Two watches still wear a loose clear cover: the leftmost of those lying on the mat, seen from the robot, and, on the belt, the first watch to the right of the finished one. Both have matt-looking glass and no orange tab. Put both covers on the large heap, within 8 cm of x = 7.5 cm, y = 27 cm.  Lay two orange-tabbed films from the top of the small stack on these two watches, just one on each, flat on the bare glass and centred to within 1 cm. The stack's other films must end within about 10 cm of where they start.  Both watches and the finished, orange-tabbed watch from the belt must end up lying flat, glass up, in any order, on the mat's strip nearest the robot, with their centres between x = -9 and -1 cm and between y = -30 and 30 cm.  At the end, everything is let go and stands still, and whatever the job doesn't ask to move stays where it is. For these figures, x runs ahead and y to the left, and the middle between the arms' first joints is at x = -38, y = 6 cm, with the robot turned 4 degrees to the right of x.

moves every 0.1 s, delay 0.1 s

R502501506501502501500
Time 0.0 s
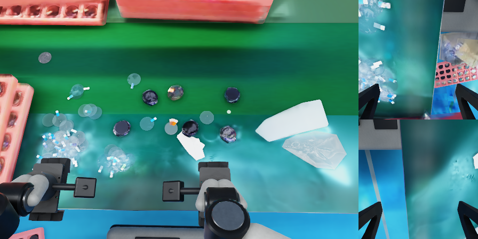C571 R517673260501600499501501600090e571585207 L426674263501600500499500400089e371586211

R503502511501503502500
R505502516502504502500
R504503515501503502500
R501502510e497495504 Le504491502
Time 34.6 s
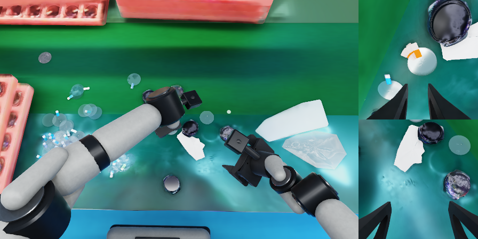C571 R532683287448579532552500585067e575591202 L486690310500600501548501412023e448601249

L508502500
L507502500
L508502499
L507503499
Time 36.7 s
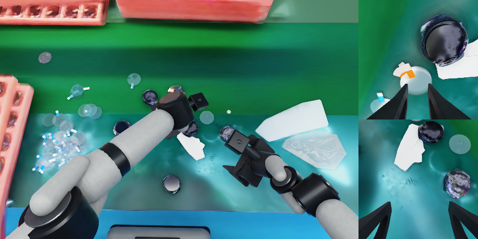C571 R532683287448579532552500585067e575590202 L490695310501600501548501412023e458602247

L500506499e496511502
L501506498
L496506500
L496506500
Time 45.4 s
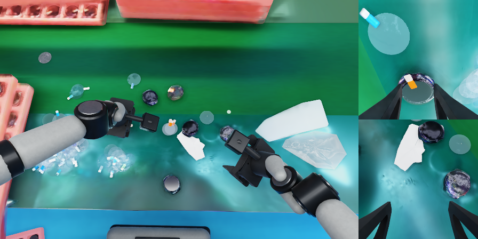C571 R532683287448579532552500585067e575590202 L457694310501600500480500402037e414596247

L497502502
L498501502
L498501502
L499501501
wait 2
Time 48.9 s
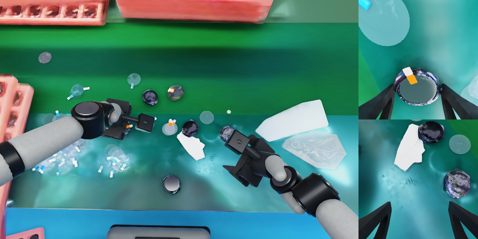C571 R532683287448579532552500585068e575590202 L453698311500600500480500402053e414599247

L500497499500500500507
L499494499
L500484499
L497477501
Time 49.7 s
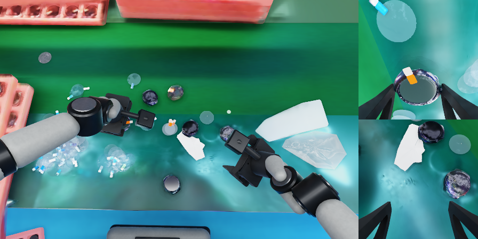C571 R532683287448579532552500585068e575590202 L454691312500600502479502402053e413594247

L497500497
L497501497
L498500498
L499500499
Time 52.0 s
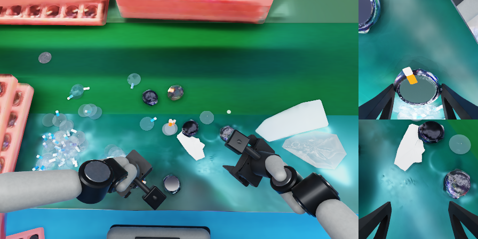C571 R532683287448579532552500585068e575590202 L467693273498600498432497426053e407586243

L507506494501504498500
L506507495501503499500
L505506497502503499500
L506503499502503499500
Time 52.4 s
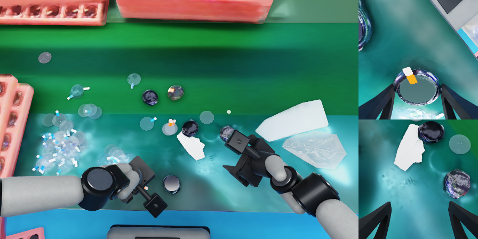C571 R532683287448579532552500585068e575590202 L468696270498600498429498430053e407587243

L506502501
L507503500
L506504500
L505505500
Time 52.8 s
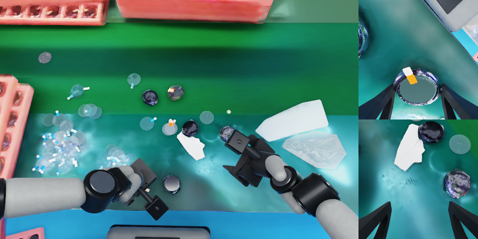C571 R532683287448579532552500585068e575590202 L469697268498600498428498431053e408588243

L505504501
L505502501
L504501503
L504500504
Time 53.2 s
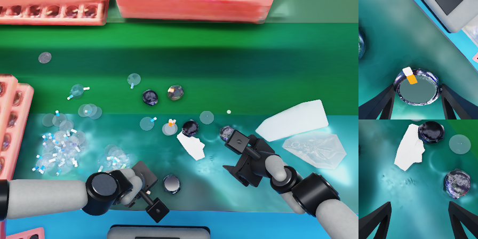C571 R532683287448579532552500585068e575590202 L469698268499600498428498431053e408589243

L504500504
L503500504
L503500504
L502500502
L502500501
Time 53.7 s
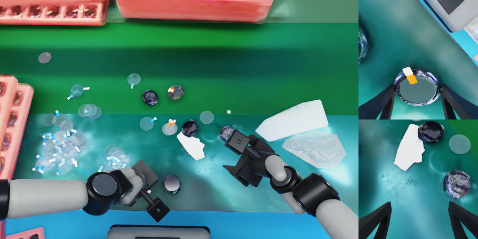C571 R532683287448579532552500585068e575590202 L470698268499600499428499431053e408589244

hold
hold
hold
hold
L500500500500500500514
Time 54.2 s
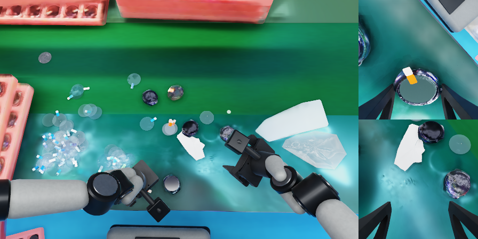C571 R532683287448579532552500585068e575590202 L470698269499600500427499431053e408589244

L500500500500500500512
L500500500500500500508
hold
hold
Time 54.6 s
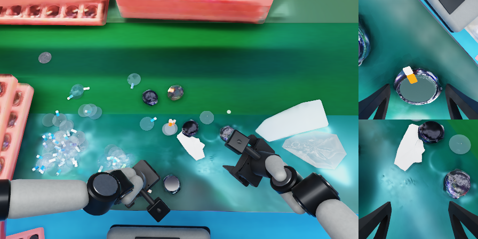C571 R532683287448579532552500585068e575591202 L470698269499600500427499431065e408589244

hold
R497500505
R493500510500502500500
R490499514
R489500514500502500500
R492498516
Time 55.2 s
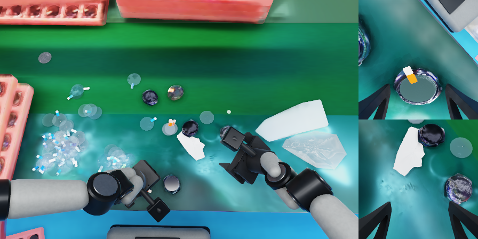C571 R529684289448580532553501585068e574593204 L470698269499600500427499431065e408589244

R492498516501503500500 L500499500
R491499516501503500500 L500498500
R490499515501503500500 L500496500
R490499515501503500500 L500496500
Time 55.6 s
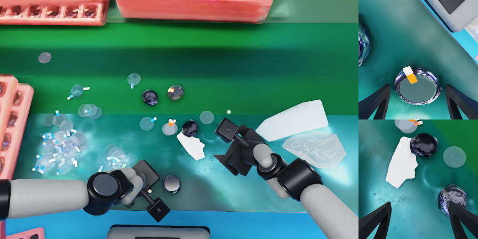C571 R526684295449580533556501583068e573596208 L470698269499600500427499431065e408589244

R491498515501503500500 L500496499
R492498515501503500500 L500496499
R491498515501504500500 L500495499
R491499516500504500500 L499495499
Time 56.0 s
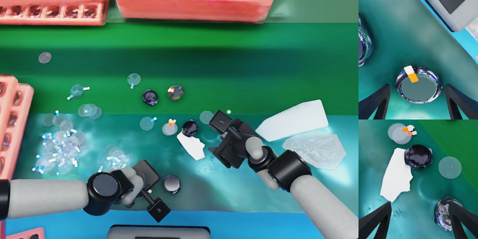C571 R522684299451579536559500581068e572599211 L470697269499600500427500432065e408588244

R493499511 L499496499
R494498511 L499496499
R493499513501503500500 L499495499
R491499515501503500500 L500494499
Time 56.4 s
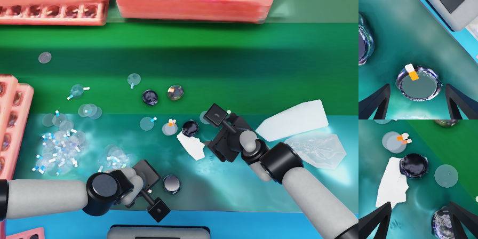C571 R520684304452580537561500579068e570602214 L471696269500600501427500432065e408588243

R489498515501503501500 L499494499
R490498515500503500500 L499494498
R491498515500503500500 L498494498
R489498515501503500500 L499494498
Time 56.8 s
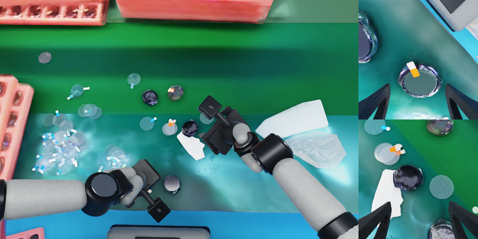C571 R517684308453580538563501577068e568605217 L471695269500600501427501432065e408587243

R491498515501503500500 L499495499
R494499510 L499496498
R493498511501502500500 L501496498499499500460
R493499513501503500500 L505495498498499500460
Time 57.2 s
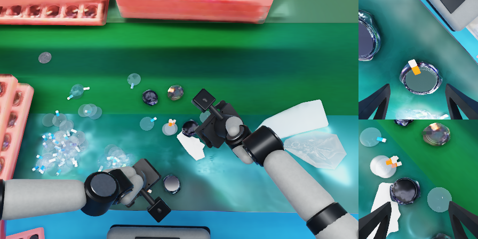C571 R513684312454579540565500576068e565608221 L471693269500600501427501432052e408586243

R491499515500503500500 L507494499499499501473
R490498514500503500500 L507494500499499501493
R490497515501503500500 L508495499
R490498515501503500500 L509494499
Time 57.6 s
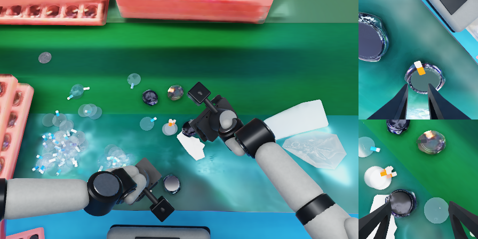C571 R510684317455579541568500573068e562610224 L474692269500600501427501431023e409586244

R491499514500503500500 L508495499
R490498514500503500500 L508495500
R493498511 L505496500
R493499511501502500500 L506497500
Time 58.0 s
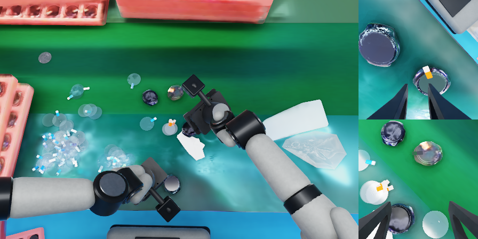C571 R506684322456579542570501571068e558612228 L477690269501600501427501432023e411586244

R494501512501503500500 L508499500
R492501514501503499500 L512499500
R490501514501503499500 L512500499
R491500514 L511501498
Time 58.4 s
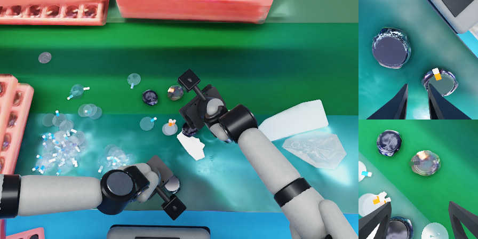C571 R504685326458579544573501569068e555614231 L481690270500600502427501432023e414587245

R492499513501503500500 L510500499
R493500511 L509500499
R493500510500502500500 L508500498
R494501509 L507500498
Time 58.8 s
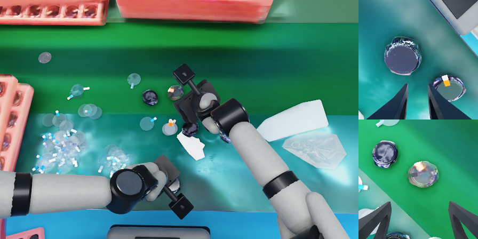C571 R501685330459579545575501566068e551616234 L485690271500600501427501432023e416588246

R495499509500502499500 L507500498
R496498506 L504500499
R497500505 L502501498
R499502506 L502501498
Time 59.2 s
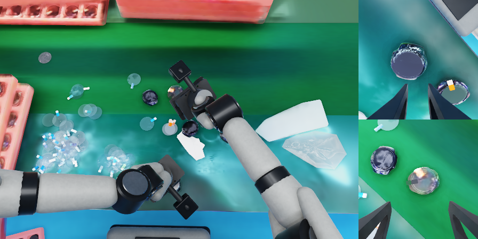C571 R499685332459579545575501566068e548617236 L487690271500600501427501432023e418589247

R499504505 L503501498
R497503505 L503501498
R497502505 L503501499
R497502505 L503501498
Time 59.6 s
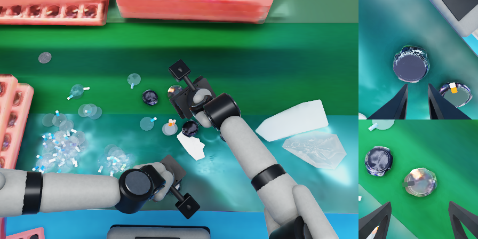C571 R500687333461580546576500565068e546618237 L488691271500600501427501432023e419590247

R496502504 L503501498
R495503504 L502501499
R495502504 L502501499
R495502504501500501500 L502500499
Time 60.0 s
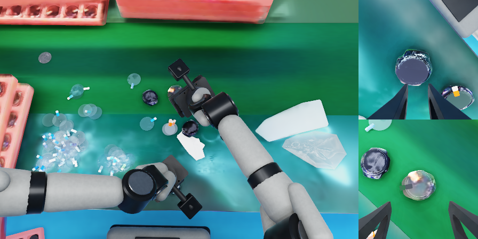C571 R499689335461580546576500565068e545618238 L489692271500600501427501431023e420591248

R496502504 L503501498
R497503504 L503501499
R497505503 L502501499
R496503502
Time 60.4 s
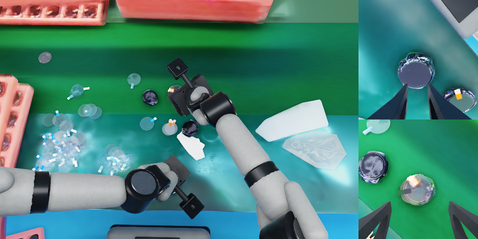C571 R498689336462579547577499564068e543619238 L491692271500600501427501431023e421591248

R497500501
R498499501
hold
hold
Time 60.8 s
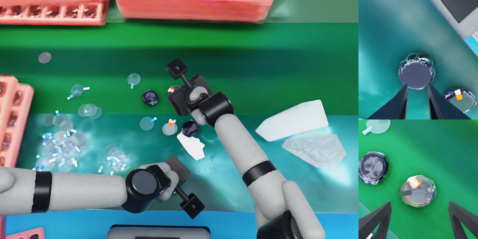C571 R498690336461579547577499564068e543619238 L491692271500600500427500431023e421591248

hold
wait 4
L501502499
L502504499
L502504499
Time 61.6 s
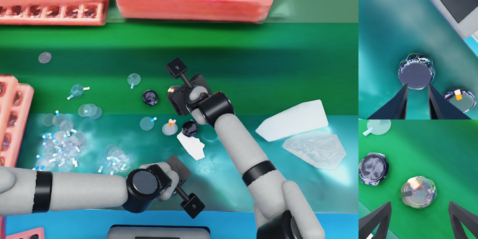C571 R497689337461579547576499565068e543619239 L491693270500600500428500431023e422592248

L502504499
L502504499
L501504499
L501504500
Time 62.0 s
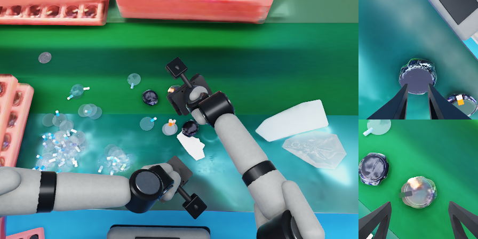C571 R497689337461579547576499565068e543619239 L492694270500600499428499431023e422593248

L500505501
L500506500
L499507499
L499507500
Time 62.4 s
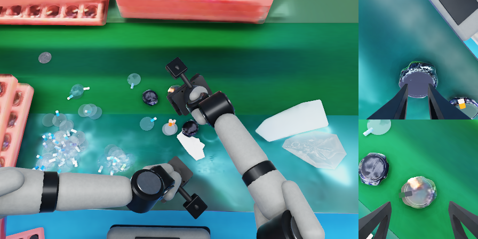C571 R497689337461579547576499565068e543619239 L492695270499600499428499431023e423594248

L500506501
L500500500500500500500
hold
L500499499
hold
L500500500
L499501500
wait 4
L500498500
L500496500
L499495500501501499500
L499495499
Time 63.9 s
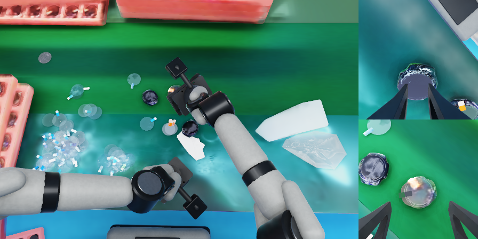C571 R497689337461579547576499565068e543619239 L492695270499600499428499431023e423594248

L499496500501501499533
L498498501501500499533
L499499501501500499521
hold
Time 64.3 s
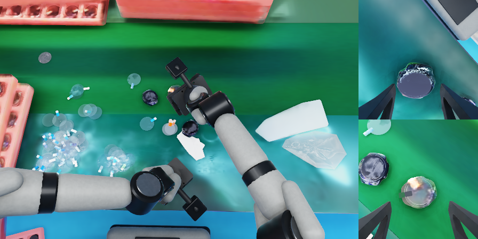C571 R497689337461579547576499565068e543619239 L492694269499600499427499431055e422594248

hold
hold
hold
R497503503
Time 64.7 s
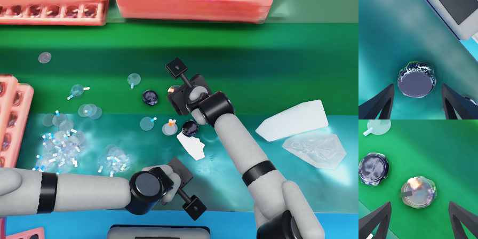C571 R497689337461579547576499565068e542619239 L492694270500600500427500431055e422593248

R495505505
R493505506
R492503506
R494503506
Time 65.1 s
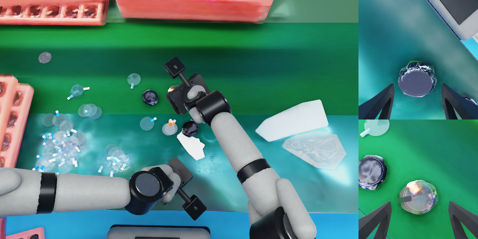C571 R496692339461579547576500564068e539620240 L492694270500600500427500431055e422593248

R495502504
R497503503
R497503503 L500501499
R498504502 L500502499
